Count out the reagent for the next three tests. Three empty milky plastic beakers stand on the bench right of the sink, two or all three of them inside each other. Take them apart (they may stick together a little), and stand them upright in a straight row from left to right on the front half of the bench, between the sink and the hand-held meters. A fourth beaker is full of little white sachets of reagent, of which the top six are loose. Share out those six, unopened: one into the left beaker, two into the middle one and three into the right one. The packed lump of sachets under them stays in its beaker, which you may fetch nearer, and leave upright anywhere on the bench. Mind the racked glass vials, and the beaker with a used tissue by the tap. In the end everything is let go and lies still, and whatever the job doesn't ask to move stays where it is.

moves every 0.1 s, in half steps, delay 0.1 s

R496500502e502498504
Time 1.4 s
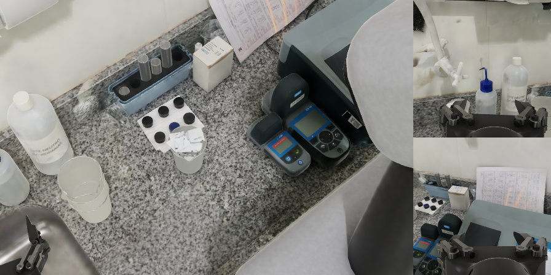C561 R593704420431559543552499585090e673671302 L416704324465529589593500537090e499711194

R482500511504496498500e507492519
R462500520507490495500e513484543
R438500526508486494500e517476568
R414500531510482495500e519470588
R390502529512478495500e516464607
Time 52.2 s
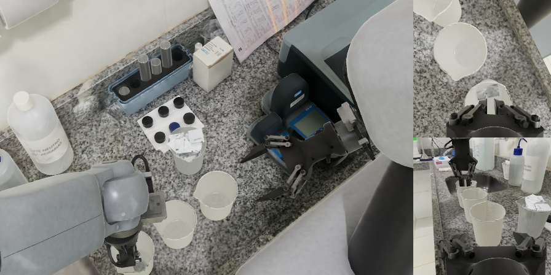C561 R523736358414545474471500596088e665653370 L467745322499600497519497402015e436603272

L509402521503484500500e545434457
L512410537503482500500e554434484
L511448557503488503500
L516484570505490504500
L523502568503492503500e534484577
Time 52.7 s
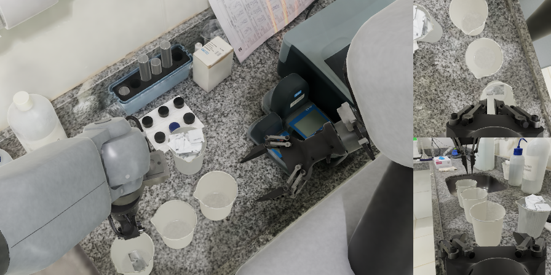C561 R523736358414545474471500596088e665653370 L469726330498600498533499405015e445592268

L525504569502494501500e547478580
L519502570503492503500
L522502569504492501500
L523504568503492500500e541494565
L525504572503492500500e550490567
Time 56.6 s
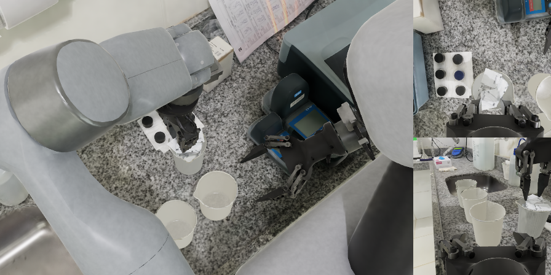C561 R523736358414545474471500596088e665653370 L487734377495600503554505416038e465599313

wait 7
L500500500500500500495
L500500500500500500495
L500500500500500500494
L500500500500500500494
L500500500500500500494
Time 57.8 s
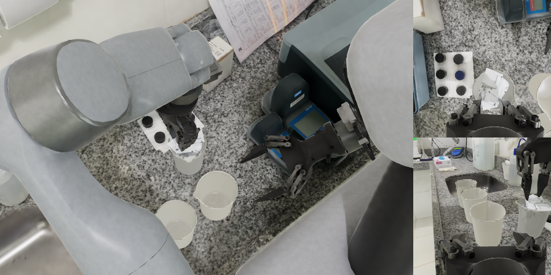C561 R523736358414545474471500596088e665653370 L487734377495600503554505416033e465599313

L500500500500500500494
L500500500500500500494
L500500500500500500495
L500500500500500500495
L500470500500500500507
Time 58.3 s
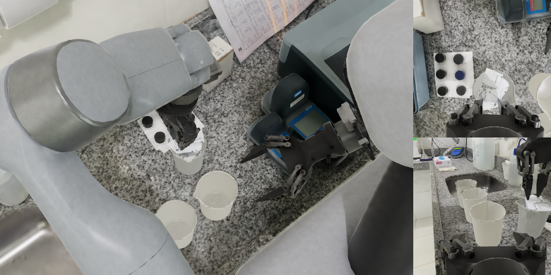C561 R523736358414545474471500596088e665653370 L487734377495600503554505416029e465599313

L500440500
L499450504
L500482503
hold
hold
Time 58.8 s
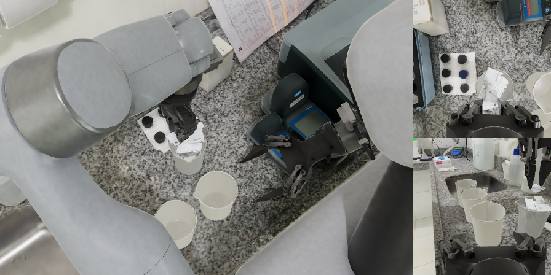C561 R523736358414545474471500596088e665653370 L487726378495600504554506416029e466594309

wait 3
L521498476498504499500
L539496452497506497500
L544496446497508497500
L542496446496508499500e526472485
L546496442494508498500e532468485
L539498446496508499500
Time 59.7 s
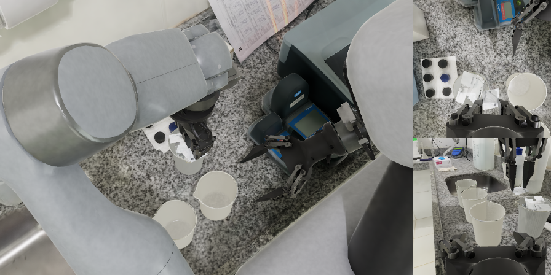C561 R523736358414545474471500596088e665653370 L496725367497600501549502413029e468591306

L539506446496510499500
L544512443494510498500
L539512449495508496500
L522538472498508499500
L509558489500506500500
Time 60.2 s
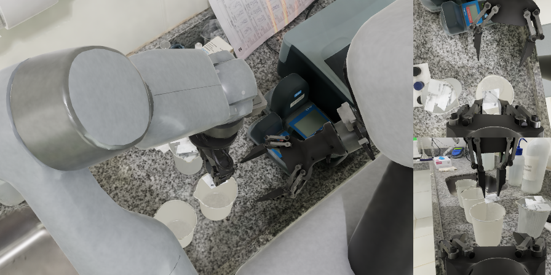C561 R523736358414545474471500596088e665653370 L505728355499600498543499410029e470589305

L508564488
L505540491
L502532494497504500500
L498532499
L500532500
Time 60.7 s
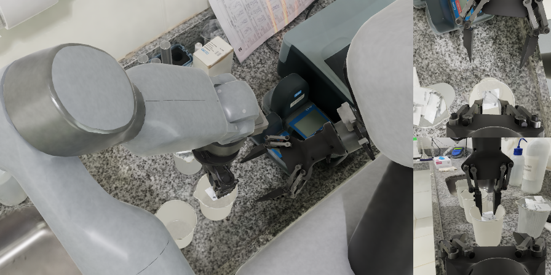C561 R523736358414545474471500596088e665653370 L506739353499600498540498408029e465597312

L499528502
L500522500
L500518500500502500500
L499518502
L499518502
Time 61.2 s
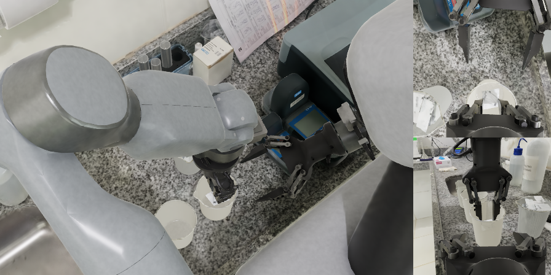C561 R523736358414545474471500596088e665653370 L506744353499600498539498408029e463603315

L499518502
L499514502
L499508502
hold
hold
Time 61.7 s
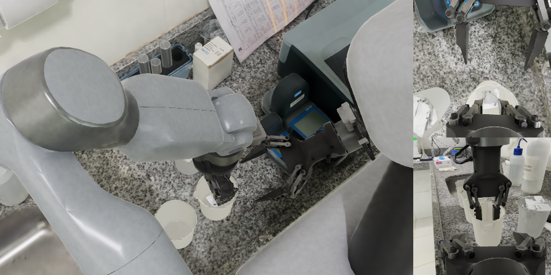C561 R523736358414545474471500596088e665653370 L506747353499600498539498408029e462605317

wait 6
L500500500500502500514
L500500500500502500505
hold
hold
hold
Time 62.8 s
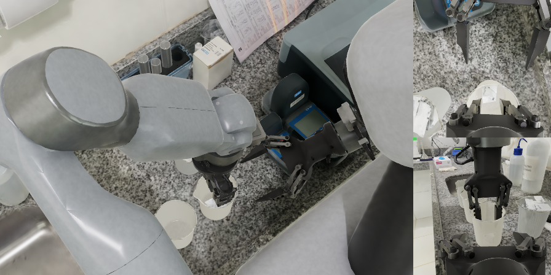C561 R523736358414545474471500596088e665653370 L506747354499600498538498408035e462605317

hold
hold
L500456500500502500500
L500414500500506500500
L494394516503510500500e534412440
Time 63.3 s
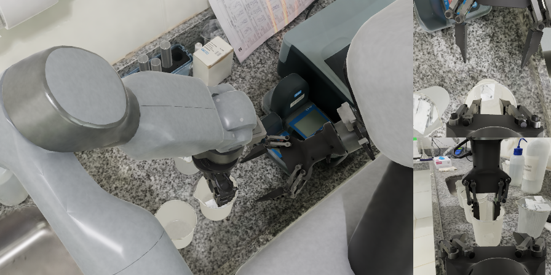C561 R523736358414545474471500596088e665653370 L506742353499600496537497407034e463602315

L487400521503510500500e538420441
L468442543503508503500
L457482561503506503500
L456500560502504501500
L459504560500506500500
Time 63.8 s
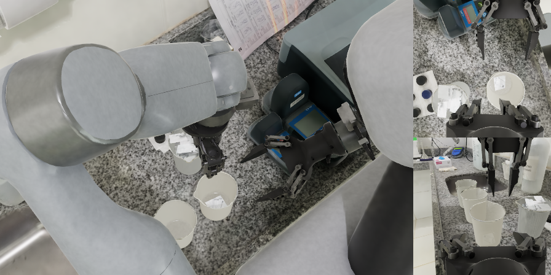C561 R523736358414545474471500596088e665653370 L501727361499600497529498404034e469591307

L457504561500506500500
L461504557503504500500
L476502537
L481502528500502500500e476526509
L481502528e472530510
